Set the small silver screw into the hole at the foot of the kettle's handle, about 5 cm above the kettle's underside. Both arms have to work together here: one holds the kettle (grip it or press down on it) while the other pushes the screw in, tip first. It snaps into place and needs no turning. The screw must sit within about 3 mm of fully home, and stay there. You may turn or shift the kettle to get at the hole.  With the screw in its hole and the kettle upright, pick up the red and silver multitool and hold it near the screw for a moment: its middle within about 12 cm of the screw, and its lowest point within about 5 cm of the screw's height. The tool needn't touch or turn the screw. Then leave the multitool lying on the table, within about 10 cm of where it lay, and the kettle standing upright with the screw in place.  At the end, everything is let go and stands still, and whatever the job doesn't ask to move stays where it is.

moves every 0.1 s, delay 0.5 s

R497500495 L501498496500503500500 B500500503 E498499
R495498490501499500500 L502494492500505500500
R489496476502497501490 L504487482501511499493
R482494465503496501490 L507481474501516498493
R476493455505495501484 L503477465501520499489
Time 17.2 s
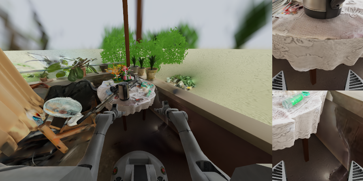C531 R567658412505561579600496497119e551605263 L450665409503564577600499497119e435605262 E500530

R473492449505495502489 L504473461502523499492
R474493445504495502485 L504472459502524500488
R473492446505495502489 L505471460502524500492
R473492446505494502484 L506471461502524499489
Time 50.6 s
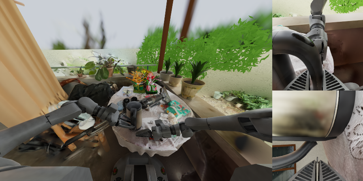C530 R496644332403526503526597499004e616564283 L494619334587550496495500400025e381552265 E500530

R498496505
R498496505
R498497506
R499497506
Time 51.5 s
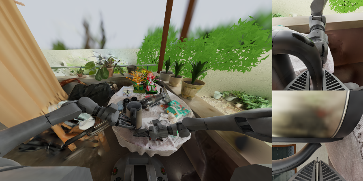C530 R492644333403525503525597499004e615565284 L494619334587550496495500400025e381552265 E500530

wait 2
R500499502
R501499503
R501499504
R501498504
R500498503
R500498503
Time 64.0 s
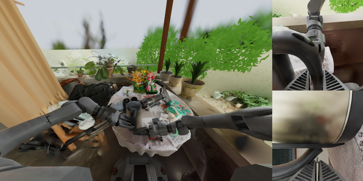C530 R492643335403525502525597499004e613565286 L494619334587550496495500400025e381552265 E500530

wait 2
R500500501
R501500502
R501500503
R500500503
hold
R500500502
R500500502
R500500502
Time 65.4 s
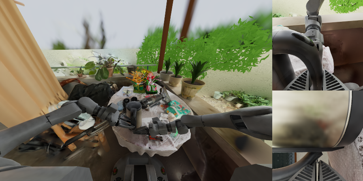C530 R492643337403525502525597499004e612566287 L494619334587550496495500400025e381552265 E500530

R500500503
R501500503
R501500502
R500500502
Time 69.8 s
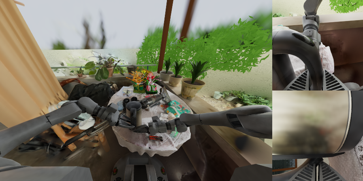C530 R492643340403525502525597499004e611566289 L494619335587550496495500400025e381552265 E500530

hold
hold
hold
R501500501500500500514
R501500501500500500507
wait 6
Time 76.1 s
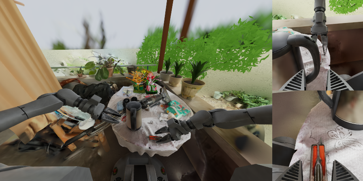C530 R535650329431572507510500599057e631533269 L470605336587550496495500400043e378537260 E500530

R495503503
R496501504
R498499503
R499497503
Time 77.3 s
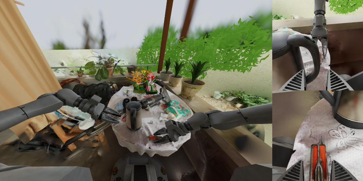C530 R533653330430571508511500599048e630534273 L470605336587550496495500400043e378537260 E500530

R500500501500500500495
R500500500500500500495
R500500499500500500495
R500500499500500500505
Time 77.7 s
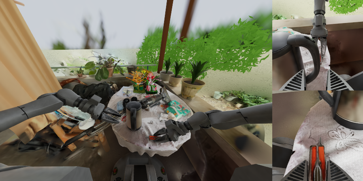C530 R533653330430571507511500599036e630534273 L470605336587550496495500400043e378537260 E500530

hold
hold
R496492500
R493484500
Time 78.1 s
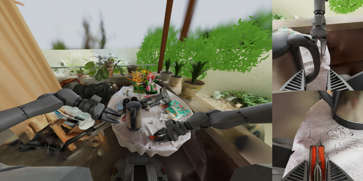C530 R533653330430571508511500599035e630533273 L470605336587550496495500400043e378537260 E500530

R483482501
R475484502
R471489502
R472493503
R477498500
R487500498
R489500499
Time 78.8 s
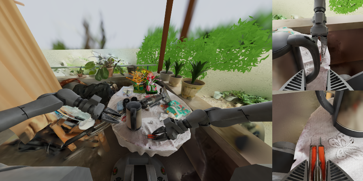C530 R528648329430571507511500599035e630532273 L470605336587550496495500400043e378537260 E500530

R488500501
R488499500
R491500499
R492500500
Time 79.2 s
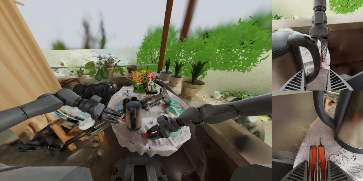C530 R518645330430571507510500599035e628531279 L470605336587550496495500400043e378537260 E500530

R493500500
R493499500
R493499501
R493499501
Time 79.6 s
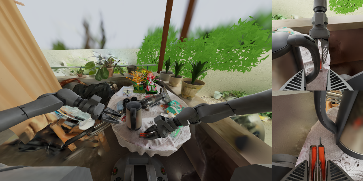C530 R514644331430571507511500599035e627531282 L470605336587550496495500400043e378537260 E500530

R496500500
R498500500
hold
hold
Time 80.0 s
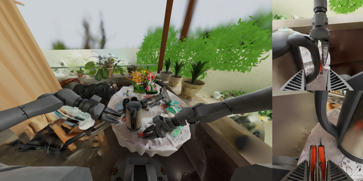C530 R511644331430571507511500599035e626531284 L470605336587550496495500400043e378537260 E500530

hold
hold
hold
hold
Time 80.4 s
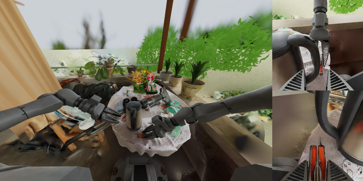C530 R510644331430571507511500599035e626531284 L470605336587550496495500400043e378537260 E500530

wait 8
R514502499
R529503499
R538504500
R535502502
R525501502
R519504501
R517508499
R516509498
R513508496
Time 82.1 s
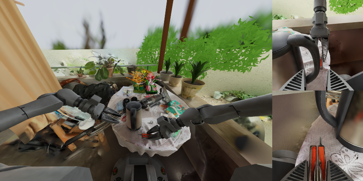C530 R522646330430571507511500599035e629532277 L470605336587550496495500400043e378537260 E500530

R510508496
R508508496
R506508496
R505507496
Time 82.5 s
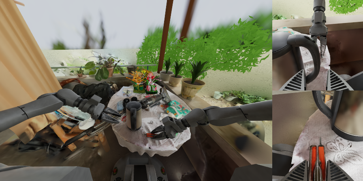C530 R528647331430571508511499599035e630533272 L470605336587550496495500400043e378537260 E500530

R504505496
R502505498
R501506498
R501505499
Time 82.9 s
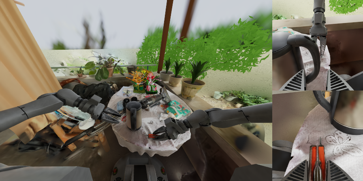C530 R531650331430571508512500599035e630533271 L470605336587550496495500400043e378537260 E500530

R501502500
hold
hold
hold
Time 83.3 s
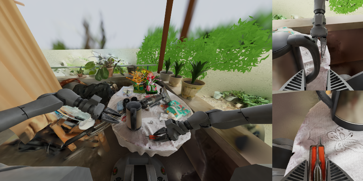C530 R532652330430571508511500599035e630534272 L470605336587550496495500400043e378537260 E500530

R501500500500500500518
R500500500500500500518
R500500500500500500511
hold
hold
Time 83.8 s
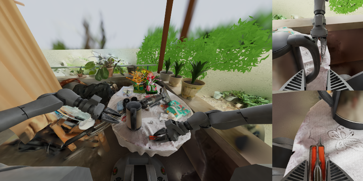C530 R532653330430571508511500599035e630534272 L470605336587550496495500400044e378537260 E500530

hold
hold
R506492499
R511484498
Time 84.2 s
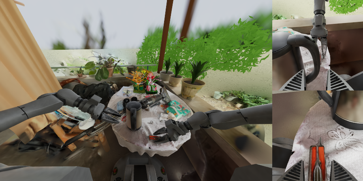C530 R532653330430571508511500599051e630534271 L470605336587550496495500400044e378537260 E500530

R516480498
R518478500
R520476501
R522474501
R513480508
R505484518505500500500
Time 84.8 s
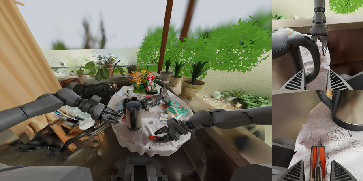C530 R535648329430571507510500599051e631534267 L470605336587550496495500400044e378537260 E500530

R500495505
R500501497
R500501497
R500501497
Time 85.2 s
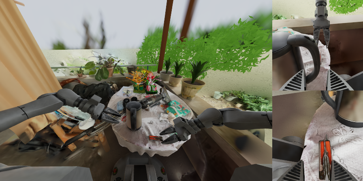C530 R544640328430571507511501599051e632533256 L470605336587550496495500400044e378537260 E500530

R500501498
hold
hold
hold
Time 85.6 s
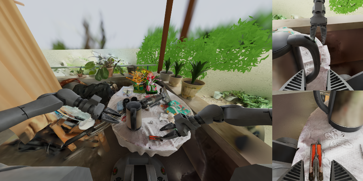C530 R543639329430571508510499599051e632533256 L470605336587550496495500400044e378537260 E500530

hold
hold
hold
hold
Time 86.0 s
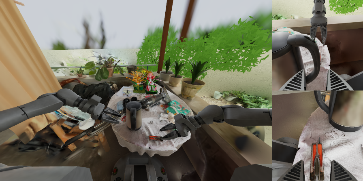C530 R543639329430571507510500599051e632533256 L470605336587550496495500400044e378537260 E500530

hold
hold
hold
hold
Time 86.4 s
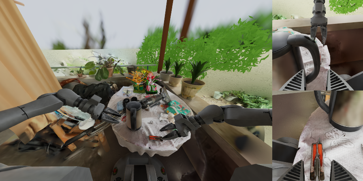C530 R544639329430571507510500599051e632533256 L470605336587550496495500400044e378537260 E500530

hold
hold
hold
hold
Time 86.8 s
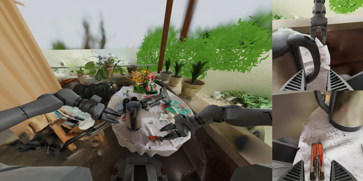C530 R544639329430571507510500599051e632533256 L470605336587550496495500400044e378537260 E500530

done
